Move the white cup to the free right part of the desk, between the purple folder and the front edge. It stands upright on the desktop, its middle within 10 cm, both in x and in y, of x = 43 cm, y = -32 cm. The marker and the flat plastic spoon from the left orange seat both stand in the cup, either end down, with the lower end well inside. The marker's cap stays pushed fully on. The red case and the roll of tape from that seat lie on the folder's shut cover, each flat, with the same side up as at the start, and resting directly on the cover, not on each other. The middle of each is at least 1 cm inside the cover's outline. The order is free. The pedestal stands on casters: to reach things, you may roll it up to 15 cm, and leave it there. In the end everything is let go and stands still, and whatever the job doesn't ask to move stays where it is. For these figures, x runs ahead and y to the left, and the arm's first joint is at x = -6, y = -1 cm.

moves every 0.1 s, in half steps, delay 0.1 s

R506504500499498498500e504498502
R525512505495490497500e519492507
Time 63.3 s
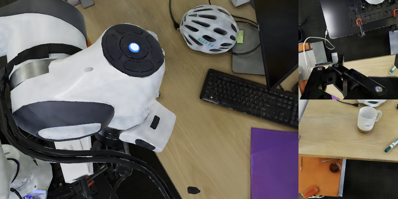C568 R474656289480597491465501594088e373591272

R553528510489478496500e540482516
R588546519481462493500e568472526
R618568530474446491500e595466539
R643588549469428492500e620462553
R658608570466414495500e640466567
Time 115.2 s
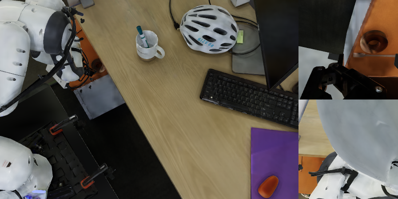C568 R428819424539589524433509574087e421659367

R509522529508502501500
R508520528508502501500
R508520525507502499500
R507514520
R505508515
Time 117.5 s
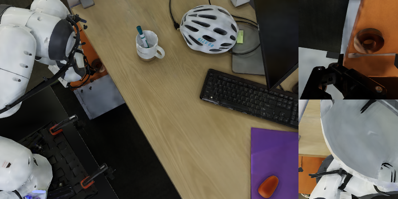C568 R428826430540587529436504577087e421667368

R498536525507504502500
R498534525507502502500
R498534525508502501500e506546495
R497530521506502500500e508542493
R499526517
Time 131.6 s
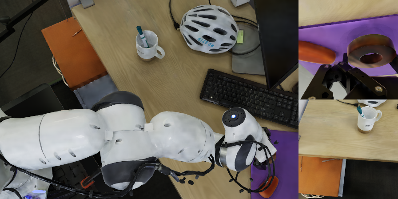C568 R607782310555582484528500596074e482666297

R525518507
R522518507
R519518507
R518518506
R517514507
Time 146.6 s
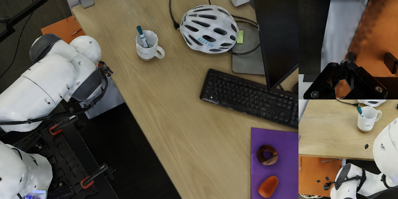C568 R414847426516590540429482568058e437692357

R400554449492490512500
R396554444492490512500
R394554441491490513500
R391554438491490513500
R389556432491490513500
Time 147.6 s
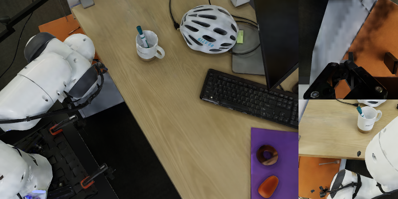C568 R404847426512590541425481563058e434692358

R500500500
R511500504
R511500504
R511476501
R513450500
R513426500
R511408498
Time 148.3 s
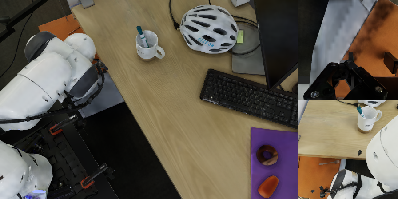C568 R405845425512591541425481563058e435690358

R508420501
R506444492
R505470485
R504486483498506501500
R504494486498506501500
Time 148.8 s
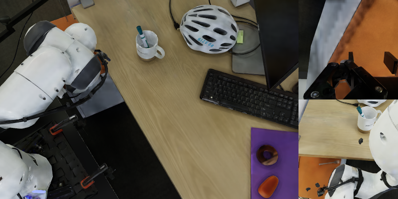C568 R405836427511590542423481561058e438681359

R504494489498506501500
R505494493
R504494499
R503496500
hold
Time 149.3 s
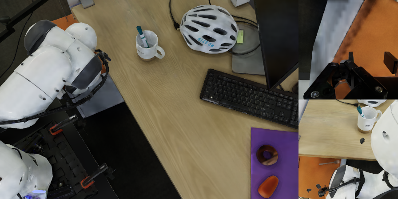C568 R406835425511590542425481563058e439680359

hold
hold
hold
hold
hold
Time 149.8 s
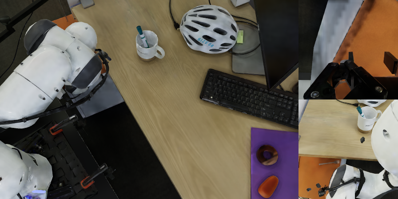C568 R406835425512590541425481563058e438680360

R543512513500502484500e479502510
R640516543501506449500e441500527
R722492586506510415500e405500543
R712466608509506416500e395500543
R626460594508498442500e417502532
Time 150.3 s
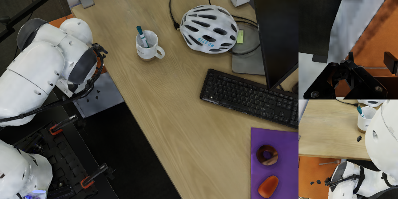C568 R434835431543581539428504570058e432679362

R545476561505494472500
R508500525500494487500
R503514500496496495500
R503518495496496498500
R502518496496496498500
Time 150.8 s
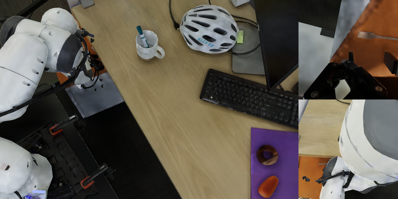C568 R440830439552574543429510569058e424678366

R497518497
R494516500
R496514501
R495508504
R495504504
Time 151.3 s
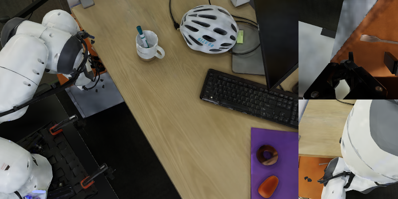C568 R440832438552574542428512568058e424679366

R495500504
R497498503
hold
hold
hold
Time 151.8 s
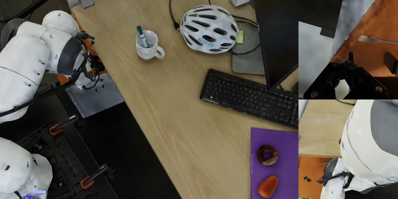C568 R440832439552574542428512568058e424680366

hold
R510506502505494496460
R521512509511490491460
R530520514515486487460
R538524517520486483460
R540526518522486483463
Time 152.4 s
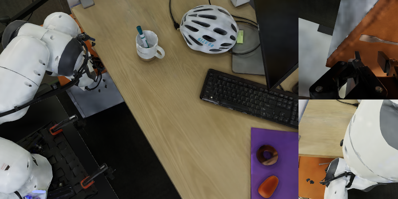C568 R443834439552571548424513564028e424683365

R537526524524486482472
R533524529526484481481e488562486
R530524532526484481490e484566485
R523526530521486485500
R519530526516490491500
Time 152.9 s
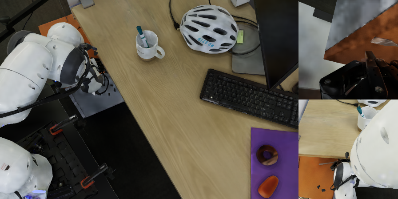C568 R450839441555560558420516558000e424691363

R512530524510492496500
R506528522507494502500
R499522520505496503500
R497512515504496502500
R484508509501496504500
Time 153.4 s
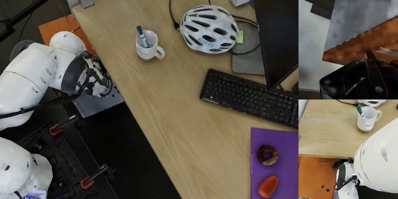C568 R452843443554558560420516557000e423698360

R469508501499496508500
R456508495498496510500
R444508490496494514500
R433508487495494515500
R425508480492494518500
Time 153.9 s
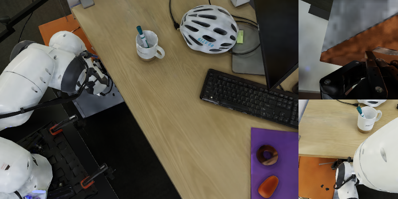C568 R450843444552560560418515556000e423698361

R420510474492494518500
R416510470490494519500
R420510466490496519500
R423510463490496519500e501472510
R426510461490496519500e502474509
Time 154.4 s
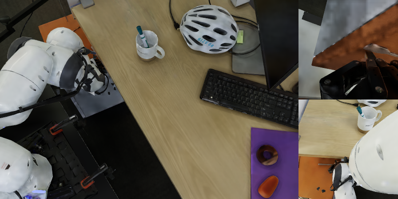C568 R441843444546566559416511553000e422695362

R428510459489496518500
R438502459489496518500
R446492459489498515500
R459472459489502518500
R473454460489508518500
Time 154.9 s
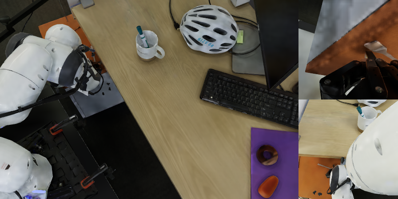C568 R432843441540572557414507551000e423690363

R489434457486520523500
R500420457482530528500e561396503
R502430466486524523500e554412501
R504448470491514513500
R502468472494506505500
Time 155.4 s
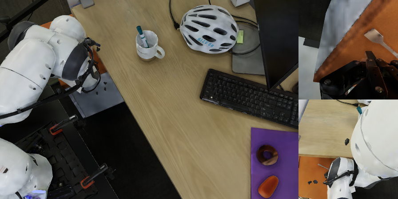C568 R431836438536580547420500561000e428682364

R496484474
R491488481
R494488487
R499486493
R503486497
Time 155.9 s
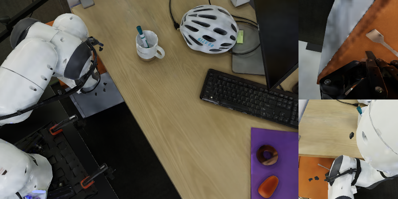C568 R430834434534583545422499562000e430678364

R504490499
R507496499
R504500499
R504504499
R503504500
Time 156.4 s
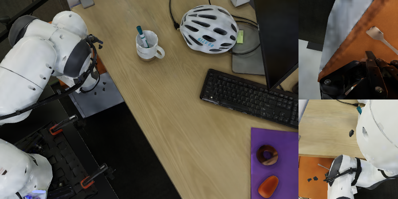C568 R431833434535582545422500562000e431676364

R501504502
hold
R500502503
R498502504
R498502504
R498502504
R500502503
R500502503
R501502504
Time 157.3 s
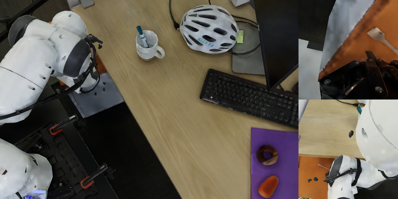C568 R431833434536582545421500562000e430677364

hold
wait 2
R499504498
R499504498
R489516502503490500540
R481528506506478498540
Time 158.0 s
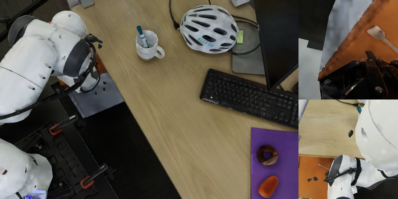C568 R431833434536582545421500562002e430678364

R472540511509468495540
R472544514510466496540
R479538513509472498533e504548489
R486534515506480498524e505546488
R493530514504488499516
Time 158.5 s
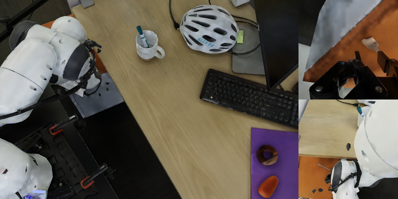C568 R427838435530579553413501548040e429682363

R495526515506492500507
R495522515504492502500
R493520514503494500500
R495520512
R494522511
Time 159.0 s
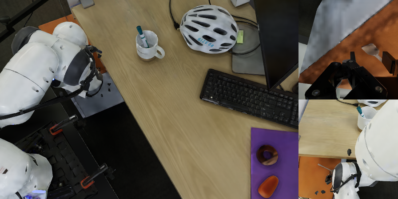C568 R428843436530578555411501546052e428688362

R494520511501494502500
R494514508501494502500
R492510507500494503500
R492506507500494503500
R491506505500494503500
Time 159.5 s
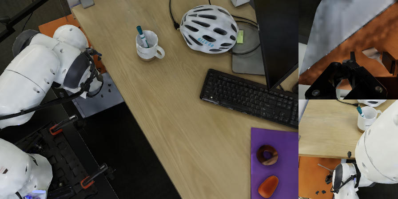C568 R428844437530578556411501546052e428690362

R491506505500494503500
R493506501
R496506498
R499506496
R500504494
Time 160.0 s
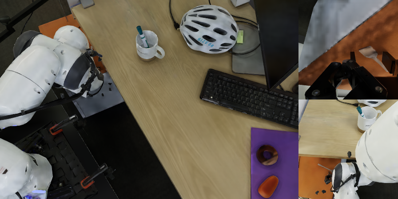C568 R427844438528577557410500544052e428691361

R500504494
R500504494
R500504494
R500502494
R500502494
R500502494
R500502494
R500502494499500498460
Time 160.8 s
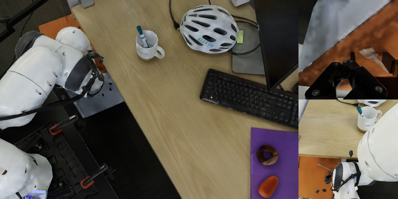C568 R427845438527578557410500544052e429691361

R500502494499500498460
R500502494500500500460
R499502490498502501460
R500504487498502501468
R498504489498502501476
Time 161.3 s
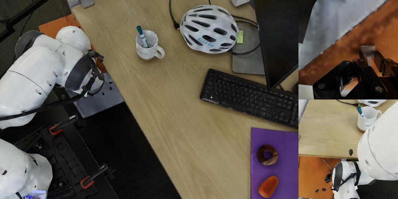C568 R427844439527578557410500544024e429690361

R498504489498502501476
R498502489500502500476
R498502489
R499502490
R499502490
R498502491
R493474480497502500490
R487448469
R474418464491508505490
R467392465487514509490
R467366483481522514490
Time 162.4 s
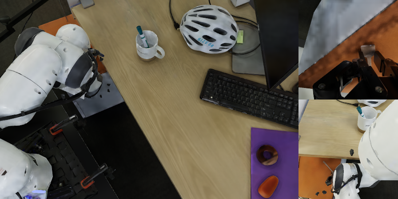C568 R423841433526581552411498546024e430684362

R465350496476526518490
R467342489471526522490
R469340476467526523490
R479346452466520522490
R489350433466516522490
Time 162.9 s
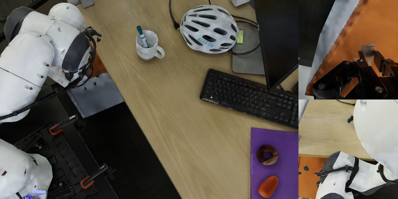C568 R413821430517593531421494560024e432665363

R502356414467510520490e521340466
R510360401467508520490
R515360395467506520490
R514360390467506520490
R516356393470510521490
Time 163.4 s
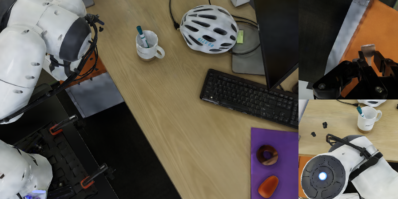C568 R412802416501599511425494566024e438645357

R514386419479506513490
R522386415478508511490
R529380417477516510490
R536364419474524512490
R552352426477534510490
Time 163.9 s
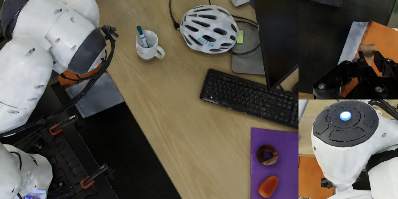C568 R413784406486599500434491574024e449629342

R563348429478540508490
R573354437481544503490
R574360444482548500490
R573370453483550499490
R571374460482550497490
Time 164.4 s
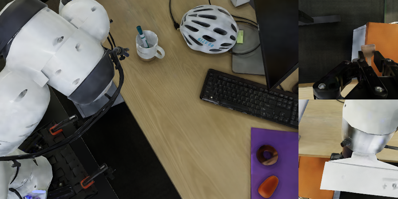C568 R425759401476597498460492591024e455615321

R571380463482550497490
R571382465482552497490e442420421
R574386470482552500490e447432430
R577392476480554504490
R585402488478554508490
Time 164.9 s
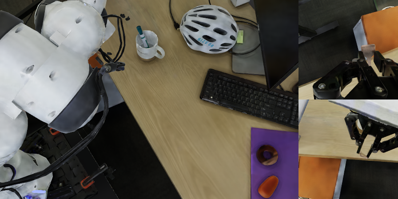C568 R439738400470595502491495600024e452605306

R588410501479552513490
R584424515481546514490
R578436523482540519490
R555452521485530516490
R552466529486524520490
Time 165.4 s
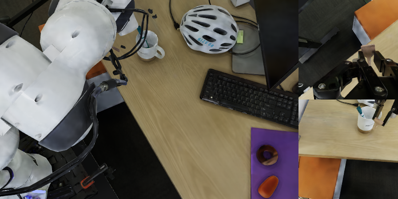C568 R457726402463593504518502598024e452604301

R555476537486524523490
R539482533487518522490
R542486543488516523490
R546490547488516526490
R556490555488516529490
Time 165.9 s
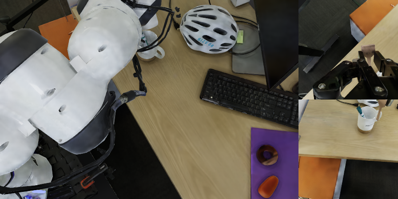C568 R468723407454588506527508596024e460612302

R564490561489516530490
R542490548490512525490
R538492550490512522490
R532490546489510520490
R532484543489510520490e523568554
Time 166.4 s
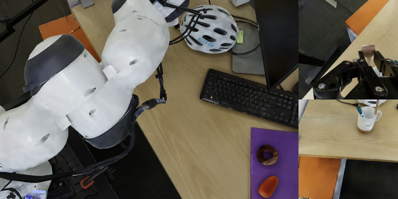C568 R480725414443582508533513594024e468625308

R520482535489506515490e514550546
R517482532491506513490
R515484527489504512490
R515484524488504510490
R512486524489504509490
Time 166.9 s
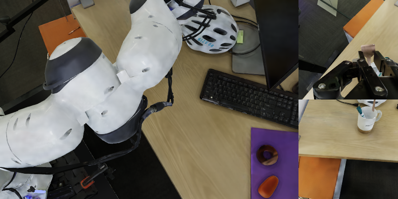C568 R485724418437577509534517592024e472634312

R508484522490504506490
R507484520490504506490
R506482519490502506490
R507480518490502506490
R500480516490502506490
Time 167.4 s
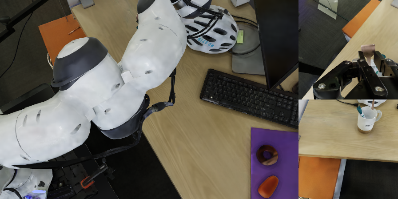C568 R489725420435575510535519592024e473639316

R495480512491502505490
R489480509490502504490
R488480508490500504490
R487478506491500502490
R487478506491500502490
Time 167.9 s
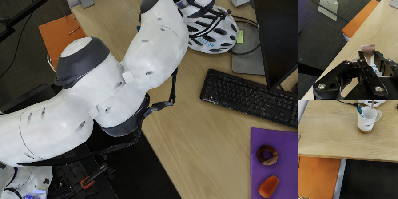C568 R490725421433574510536520591024e472641318

R488480505493500501490
R493486501494500500490
R497492497
R502494493
R503496492
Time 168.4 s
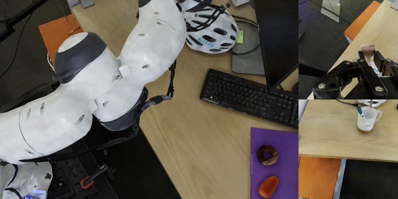C568 R488723423433574508536523590024e471641320

R502498493
R499500496
R497502497
R496502498
R495502497
R496502498
R496502498
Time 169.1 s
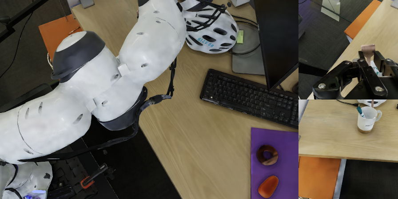C568 R489723422433574507536524590024e471640320

hold
hold
hold
hold
hold
hold
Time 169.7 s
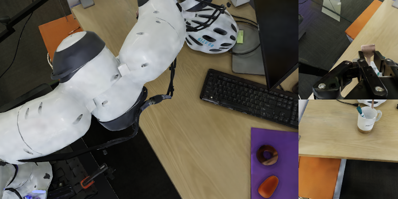C568 R488723422433574507536524590024e471640320

hold
hold
hold
R503524503
R505550503504500499490
R507570502
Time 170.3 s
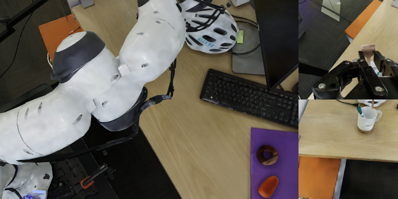C568 R488724422433574507536523590024e472641320

R507586502
R505592503
R505594503
R505590506
R507582508
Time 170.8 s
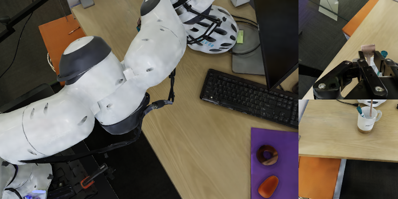C568 R489737421432573509537522590024e473645320

R505570509
R506552510
R509546511
R510542512
R512542511
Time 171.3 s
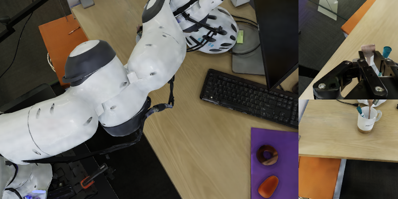C568 R488744421432573510537522590024e474649320

R512544511
R512544511
R512544511
R510544512
R510538512
